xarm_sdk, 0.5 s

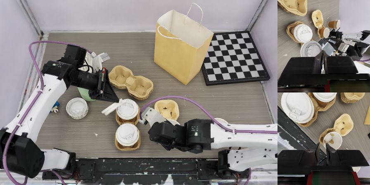R 100 -63 130, 48 36 -80, 76 -62 18, 23. L 204 109 235, 7 -80 -60, -21 -60 77, 2. Camera -176 23 951, 49 0 -87, 0 -100 -1
right.set_servo_cartesian([99.7, -63.1, 130.3, 167.2, -34.8, 58.2])
right.set_gripper_position(226)
left.set_servo_cartesian([204.4, 109.3, 235.0, 127.7, -12.1, -4.2])
left.set_gripper_position(23)

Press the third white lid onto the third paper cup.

right.set_servo_cartesian([99.5, -64.1, 137.7, 167.1, -34.6, 58.2])
right.set_gripper_position(235)
left.set_servo_cartesian([206.4, 104.6, 240.7, 126.8, -12.4, -4.3])
left.set_gripper_position(12)
